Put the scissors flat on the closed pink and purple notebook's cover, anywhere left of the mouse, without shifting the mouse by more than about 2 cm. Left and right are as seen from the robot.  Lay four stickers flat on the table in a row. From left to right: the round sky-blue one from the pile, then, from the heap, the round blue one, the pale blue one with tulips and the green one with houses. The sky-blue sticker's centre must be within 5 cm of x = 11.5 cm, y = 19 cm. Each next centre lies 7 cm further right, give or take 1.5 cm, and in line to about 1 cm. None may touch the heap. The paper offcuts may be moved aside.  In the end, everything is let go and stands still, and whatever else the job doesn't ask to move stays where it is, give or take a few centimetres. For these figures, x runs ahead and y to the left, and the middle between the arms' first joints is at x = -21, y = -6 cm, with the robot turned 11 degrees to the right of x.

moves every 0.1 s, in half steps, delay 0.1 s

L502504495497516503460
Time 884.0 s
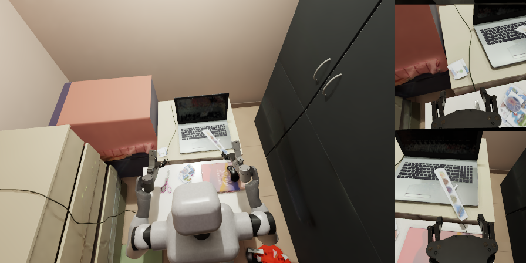C557 R550788401479557579597499526072e591780279 L439794388501560580600501498073e425781263

L505508492492532507460
L498512488491534512468
L498510488491536512487
L502514487491536510500e397418510
L498514488491536512500e406412515
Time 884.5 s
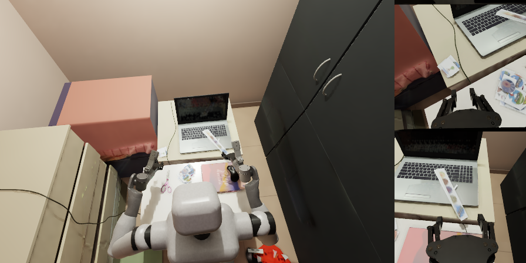C557 R550788401479557579597499526072e591780279 L441796385519565574595505470029e407771263

L499516485491536512500
L500514487491536512500
L498514488491536512500
L498512488491536512500
L498512488491536512500
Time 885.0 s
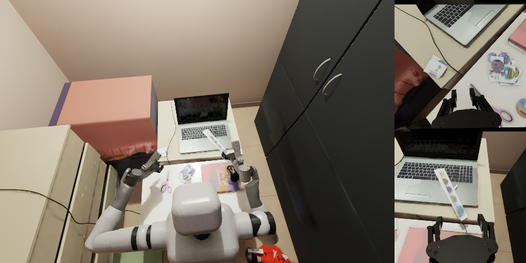C557 R550788401479557579597499526072e591780279 L442800381536572559579509440028e391752269

L498512490491536510500
L499510492493534509500
L499510492493534509500
L501510491493536509500
L500508494493536509500
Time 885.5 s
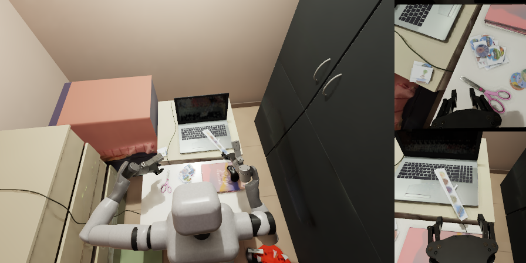C557 R550788401479557579597499526072e591780279 L443803377546580539554509416028e388745277

L502508493493536509500
L502508495493536509500
L504508494493534509500
L504508494493534509500
L504508492491536510500e508480550
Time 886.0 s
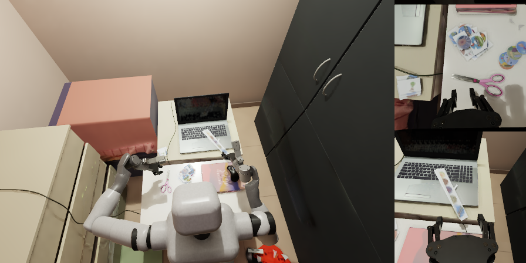C557 R550788401479557579597499526072e591780279 L444806374549586516523506403028e389744287

L502508495490536508500e507474553
L500506494495536510500
L500508494500536511500
L504510492505536509500
L502510493507536508500
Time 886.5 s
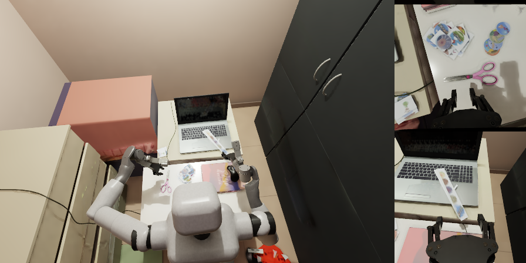C557 R550788401479557579597499526072e591780279 L445808372543590497489502401028e391740298

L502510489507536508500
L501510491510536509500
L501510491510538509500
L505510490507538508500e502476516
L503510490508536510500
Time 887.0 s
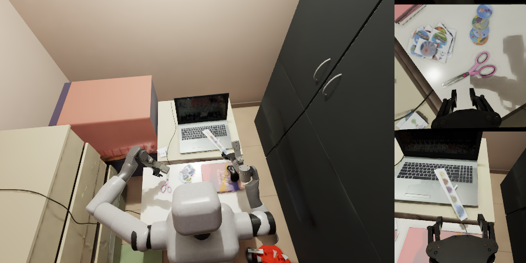C557 R550788401479557579597499526072e591780279 L445811369535593491456508410028e392736301

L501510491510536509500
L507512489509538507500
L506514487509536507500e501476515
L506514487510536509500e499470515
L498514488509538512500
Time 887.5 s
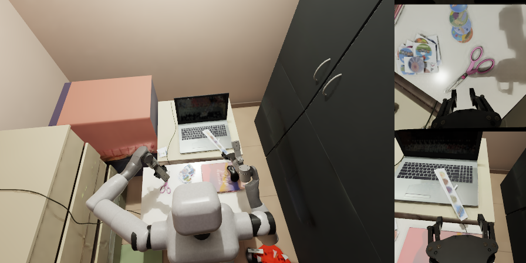C557 R550788401479557579597499526072e591780279 L446814367524596490429510430028e392732305

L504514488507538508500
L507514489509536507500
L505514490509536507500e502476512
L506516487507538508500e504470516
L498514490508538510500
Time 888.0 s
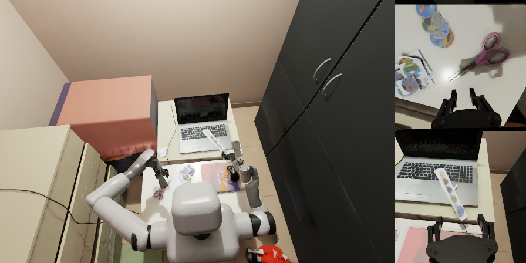C557 R550788401479557579597499526072e591780279 L447818364513599491409509459028e393729307

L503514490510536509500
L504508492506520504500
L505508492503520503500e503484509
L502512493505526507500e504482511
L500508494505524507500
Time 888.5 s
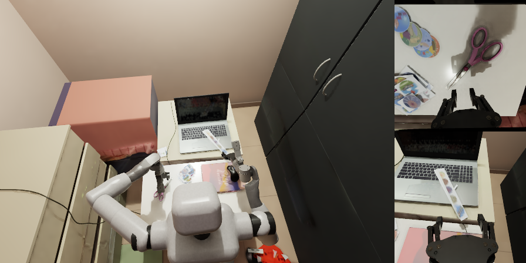C557 R550788401479557579597499526072e591780279 L447821362506600495401505484028e393726309

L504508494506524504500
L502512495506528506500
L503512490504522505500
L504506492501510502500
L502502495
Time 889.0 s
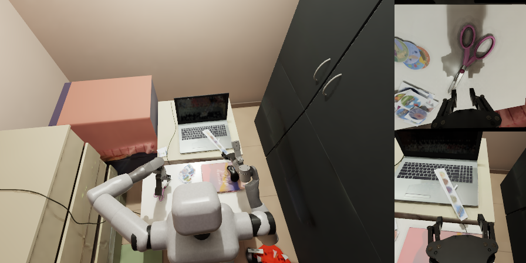C557 R550788401479557579597499526072e591780279 L447823362500600500400500504028e394725310

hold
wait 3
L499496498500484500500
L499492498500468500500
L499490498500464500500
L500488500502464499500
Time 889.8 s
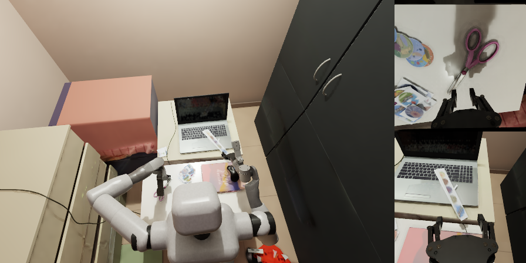C557 R550788401479557579597499526072e591780279 L447823361500600499401500490028e393725309

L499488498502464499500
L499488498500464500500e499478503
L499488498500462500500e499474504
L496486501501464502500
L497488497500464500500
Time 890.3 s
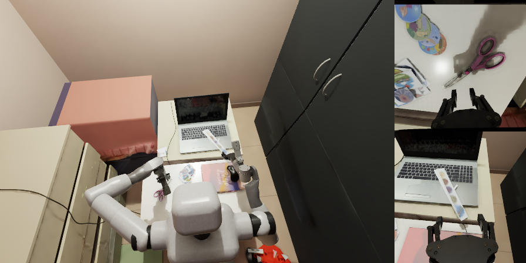C557 R550788401479557579597499526072e591780279 L447820360500600500410500457028e393722309

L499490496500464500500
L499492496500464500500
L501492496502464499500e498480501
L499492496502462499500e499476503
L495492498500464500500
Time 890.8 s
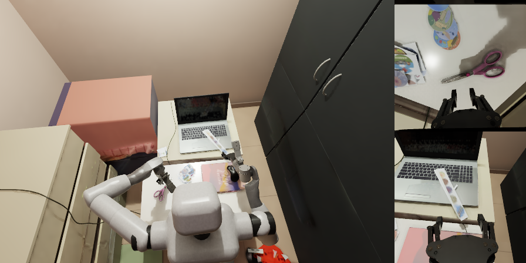C557 R550788401479557579597499526072e591780279 L447818358500600500430500429028e392721308

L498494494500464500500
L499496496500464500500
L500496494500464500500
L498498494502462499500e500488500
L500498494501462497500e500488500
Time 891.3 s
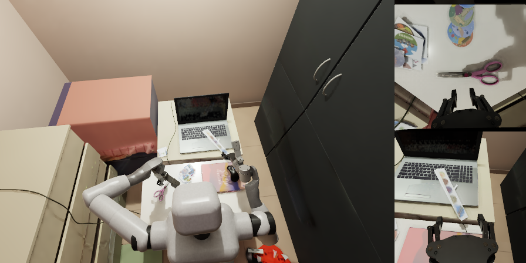C557 R550788401479557579597499526072e591780279 L446817357500600500458500409028e392720307

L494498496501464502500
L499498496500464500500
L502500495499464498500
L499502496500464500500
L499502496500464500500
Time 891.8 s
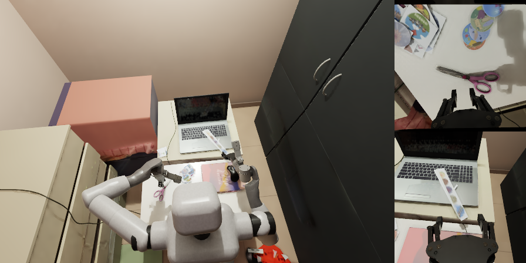C557 R550788401479557579597499526072e591780279 L446817355500600500490500400028e391720307

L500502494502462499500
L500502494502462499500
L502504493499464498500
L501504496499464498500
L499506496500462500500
